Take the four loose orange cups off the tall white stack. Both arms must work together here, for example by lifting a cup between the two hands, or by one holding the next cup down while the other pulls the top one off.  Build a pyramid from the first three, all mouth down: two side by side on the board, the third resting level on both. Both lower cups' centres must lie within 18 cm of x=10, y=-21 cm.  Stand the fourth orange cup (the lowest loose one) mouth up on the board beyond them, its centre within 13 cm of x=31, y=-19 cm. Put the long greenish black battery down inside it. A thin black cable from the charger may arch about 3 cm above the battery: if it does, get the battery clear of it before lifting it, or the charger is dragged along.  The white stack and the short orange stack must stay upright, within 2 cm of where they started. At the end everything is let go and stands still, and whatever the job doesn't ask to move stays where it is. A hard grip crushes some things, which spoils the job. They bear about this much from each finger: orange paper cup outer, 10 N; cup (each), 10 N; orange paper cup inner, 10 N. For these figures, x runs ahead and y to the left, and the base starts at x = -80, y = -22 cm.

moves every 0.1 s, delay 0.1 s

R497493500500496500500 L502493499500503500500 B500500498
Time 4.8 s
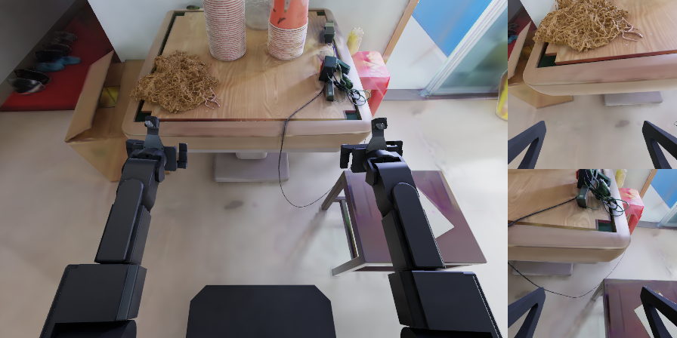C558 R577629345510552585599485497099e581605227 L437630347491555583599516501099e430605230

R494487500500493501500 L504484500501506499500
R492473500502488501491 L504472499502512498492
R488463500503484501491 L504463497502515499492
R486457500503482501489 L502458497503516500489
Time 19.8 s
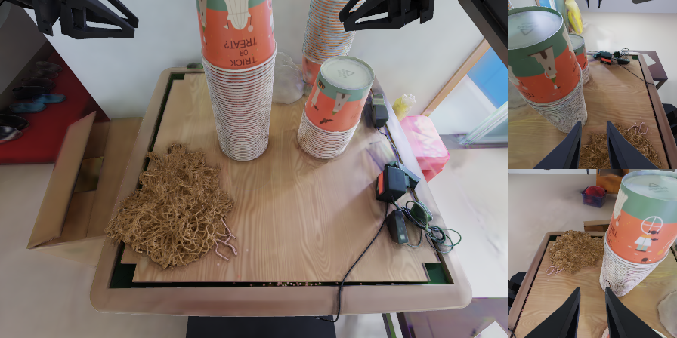C559 R533546348414551495495500600025e613544293 L455546344586550505506501400026e385542279

B521505499
B521504500
B520504500
B520504500
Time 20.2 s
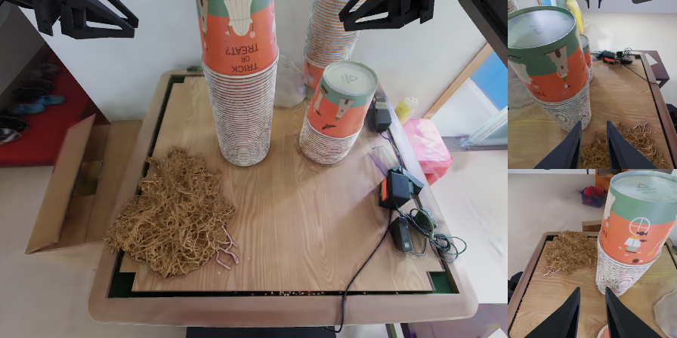C558 R539544341414551496495500600025e618541286 L460543338586550505505501400026e389539274

B520504500
B520504500
B520505499
B520505499
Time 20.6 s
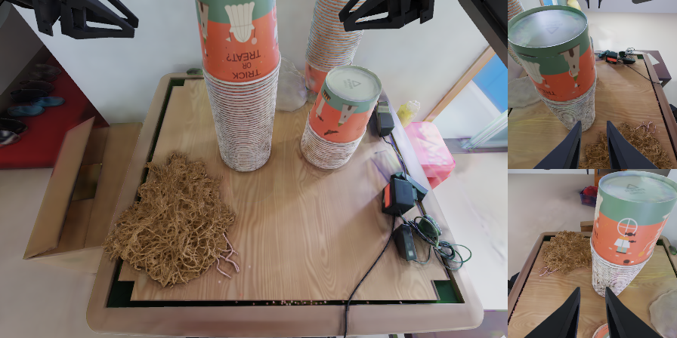C559 R533546343414551495494500600025e613543288 L455545339586550506506501400026e385541274

B520505500
B520504500
B515503500
B510503500
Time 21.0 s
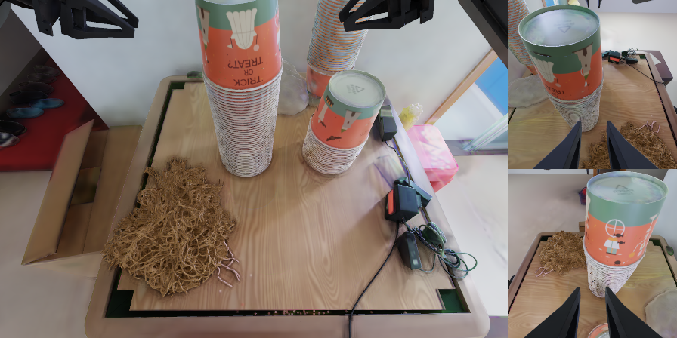C559 R535544343414551495495500600025e614542288 L456544340586550505506501400026e386540275

B506502500
hold
hold
hold
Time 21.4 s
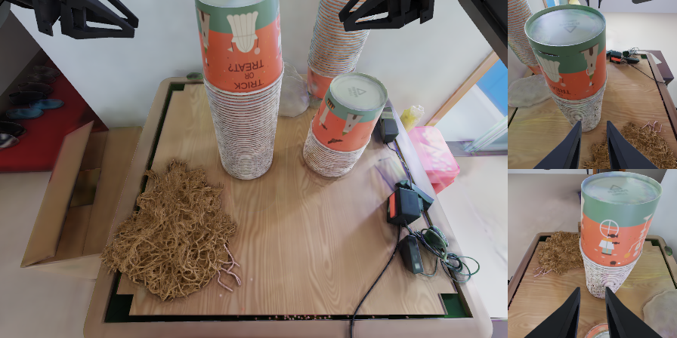C558 R531550341414551495494500600025e610547287 L453549337586550506506501400026e383546272

hold
R496502504 L504503503
R491505508 L509505507
R482510516 L517509514
R475510519e479497518 L523510517e515501518
R478506516e483494515 L519506513e511497515
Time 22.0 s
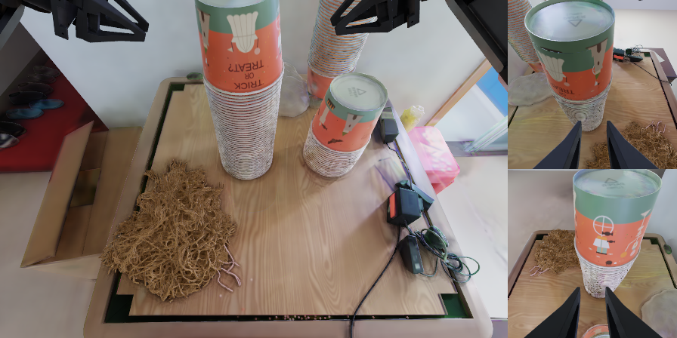C558 R527553344414551495494500600025e607548289 L456552340586551506507501400026e385547275

R487506513 L511505511
R488507511 L510505511
R485507509 L513503510
R485505507 L511501508
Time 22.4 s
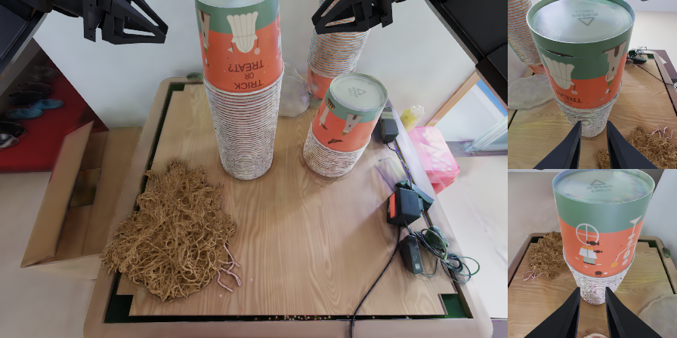C558 R521556349414551495494500600025e601547293 L462556345586551505507500400026e389547279

R490504507 L507500507
R494502505 L505498505
R494500504 L505497505
R493500504 L505497505
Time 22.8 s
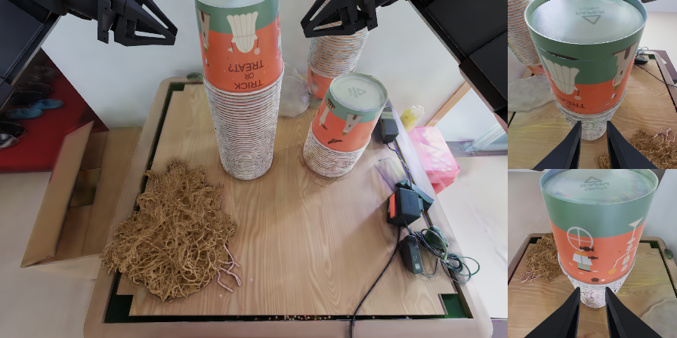C558 R518557350415552495494500600025e598548295 L464558346586551505507499400025e391548281

R490500504 L507498505
R490501504 L507498505
R493500502 L505497504
R497499502 L502496503
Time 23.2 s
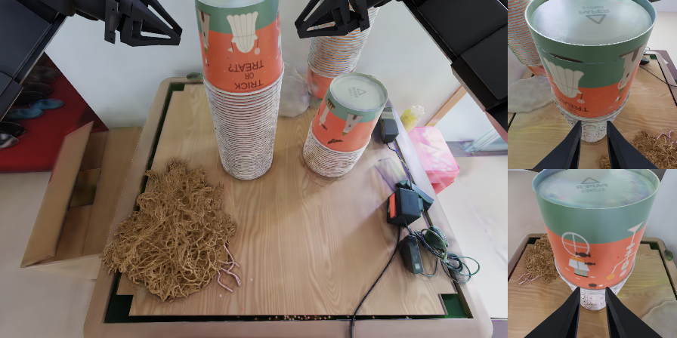C558 R516558351415552495494500600025e597548296 L465558348586551505507499400025e393549282

R499498502 L501495502
R499499502 L501495502
R499499502 L501495501
R499499502 L501495501
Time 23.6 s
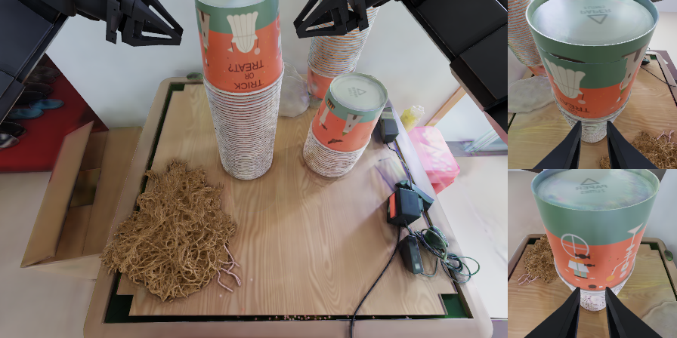C558 R515558351414551495494500600025e596549296 L465558348586551505507499400025e393549283

R498500501 L501496501
R498500500 L502498500
hold
hold
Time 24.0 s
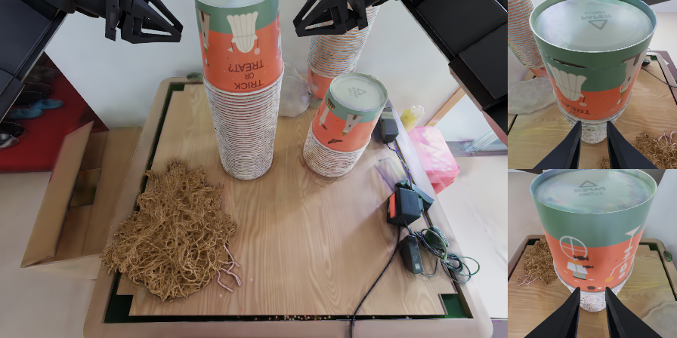C558 R515557351414551495494500600025e596549296 L466557348586551506507500400025e393549283

hold
R494500500 L506500500
R489500500 L512500501
R484500498 L516500500
R485500497 L515500499
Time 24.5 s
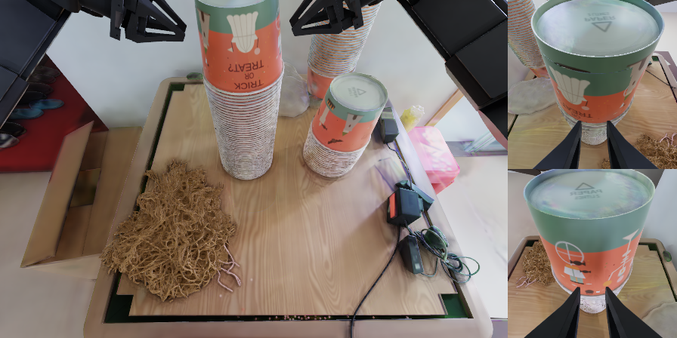C558 R513557352414551496495500600025e595549297 L468557349586551507508500400025e394549284

R488500496 L512500498
R491501496 L510500498
R494500496 L507500497
R493499496 L507501497499501499500
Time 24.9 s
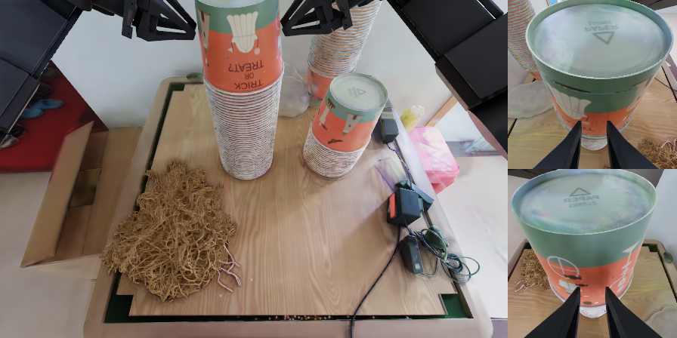C558 R509558352414551496496501600025e592550298 L472557349586551506507500400025e397550285

R491499496 L507501498
R489499495502498501500 L510501498
R491498495 L508501498
R495499495 L505502497
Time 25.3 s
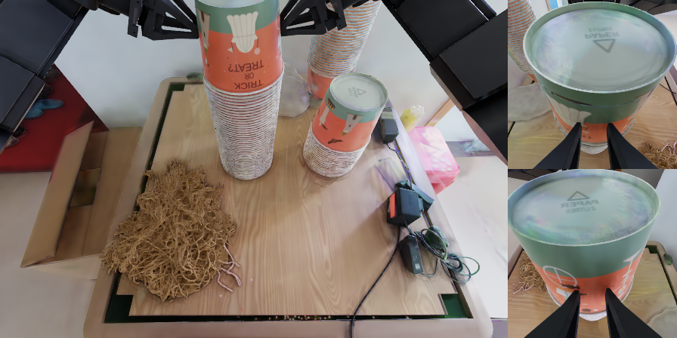C558 R507558352414551496496500600025e591550298 L474557350586550506507499400025e397550286

R496499495 L503501497
R496499495 L503502497
R496499495 L503502497
R496499495 L503502497
R496499495 L503501497
R497499496 L503502497
R497499496 L503502498
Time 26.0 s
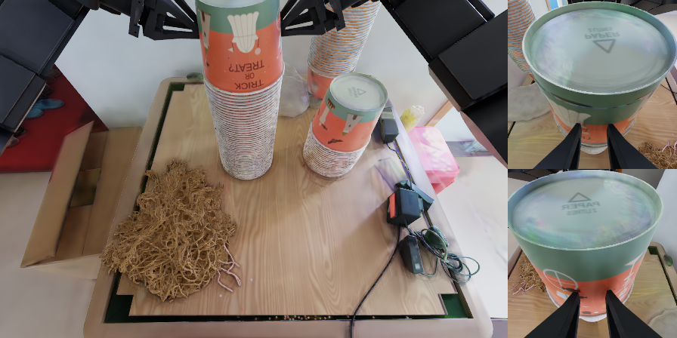C558 R507558352414551496495500600025e591551298 L474557350586550506507500400025e398550286

R497499496 L503502498
R497499496 L503502498
R497499497 L503501498
R497499497 L503500498
R497499497 L502500498
R497499497 L503500498
R497499497 L503501498
R497499497 L502500498
R497499497 L502500498
R497499497 L503500498
R497499497 L503500498
R497499497 L503500498
R496495497 L504496498
R495491497 L504493498
R496481498 L504482498
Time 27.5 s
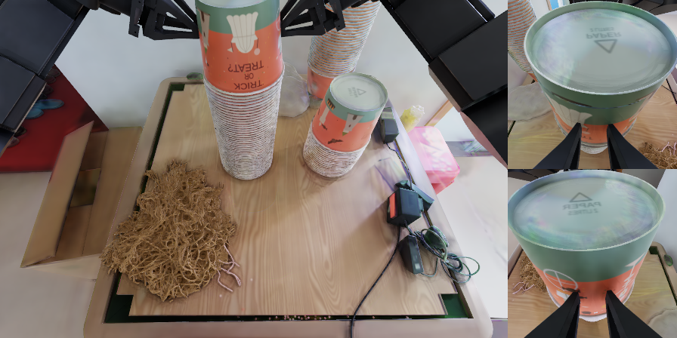C558 R507558352414551496496500600025e591550298 L474557350586551507508499400025e397550286

R496471498 L504473498
R496454498 L504456498
R496446497 L505447497
R496440496502498499500 L505440497503502501500
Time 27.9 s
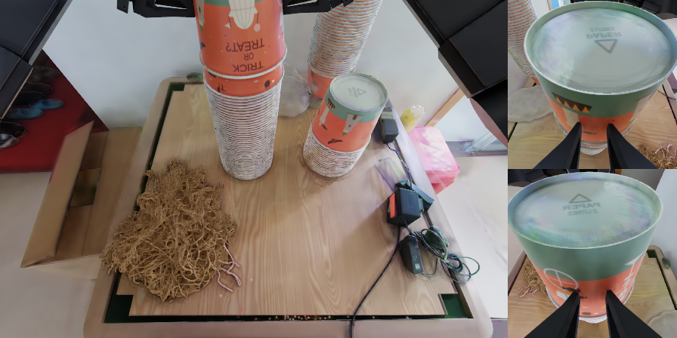C558 R507546352413550496496501600025e591544300 L474546350586550506509498400025e397544287

R496437496 L505438497502502501500
R496443497e502450506 L504444498e497452506
R496450497e502450503 L504451498e498453503
R496475499 L504475500
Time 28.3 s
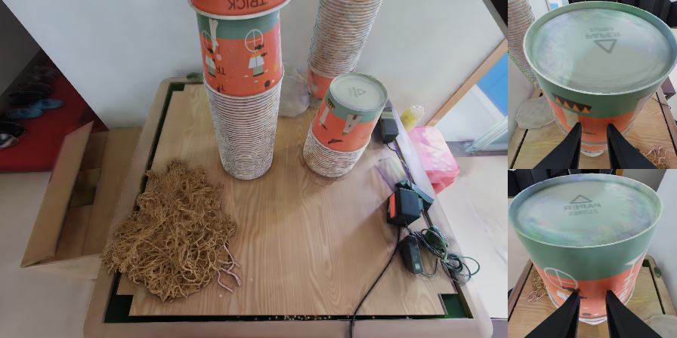C558 R507521351413550496495499600025e592529302 L474520349586550507508500400025e396529290

R496494501 L504493501
R496505501 L504504501
R496505501 L504503500
R496504501 L504502500
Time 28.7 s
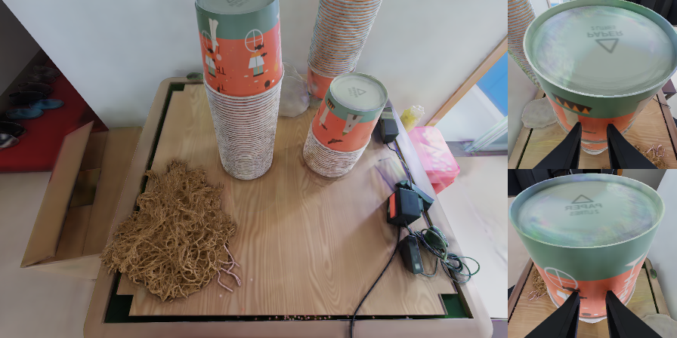C558 R507518351414550496495498600025e593523302 L474517350586550507508501400025e395524290

R496504501 L504502500
R496503501 L504502500
R496504501 L504502500
R496504501 L504502500
R496503501 L504502500
R496503501 L504502500
R496503501 L504502500
R496503501 L504502500
R496503501 L504502500
R499503491 L507502490
R501503481499501499500 L509502481
R504504466 L512503467501504502500
R505502459502499498500 L514502462501505502500e486494487
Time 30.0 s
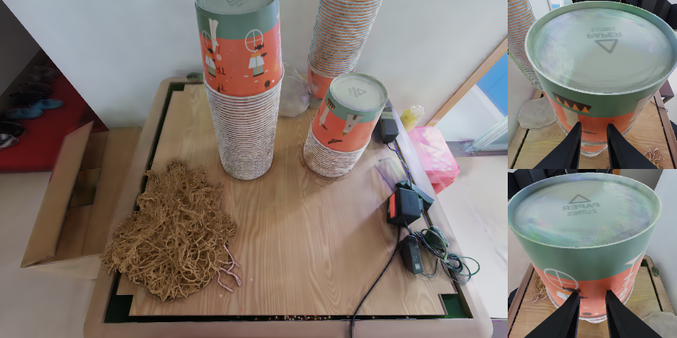C558 R508518347414550498498501600025e598524299 L476517345586550507509499400025e392524287

R506501456502499498500e530496481 L514501459501505502500e485493486
R505500454502498498500e528494481 L514504459501504504500
R503502467501498496500 L512499469502504502500
R502500466501497498500 L511500468502504502500
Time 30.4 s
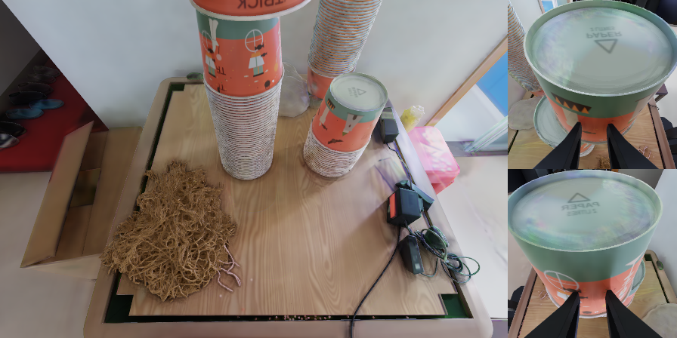C558 R512519335415552500501500600025e608525293 L479518334586552505506499400025e388524283

R502500463500499498500 L511500467500503502500
R503500463 L511501467501504502500
R503503462501497499500 L512503466501505501500
R503505461500498499500 L512506464500504501500
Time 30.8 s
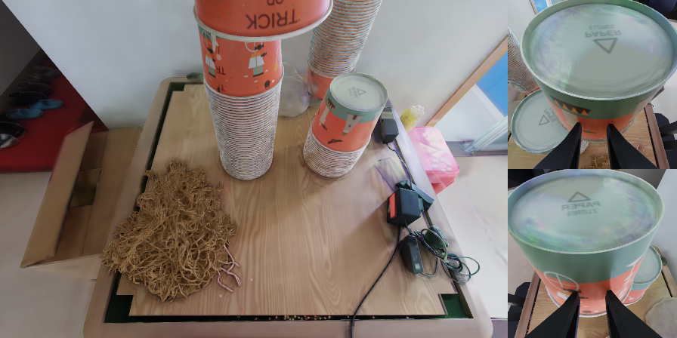C558 R515519324416554502503500600025e616524287 L482518323584553504505500400025e385523280

R503506461 L512506465501504502500
R503510461501498499500 L512512465500505502500
R503514462500499499500 L512517465500504501500
R504516460 L513521464500505502500
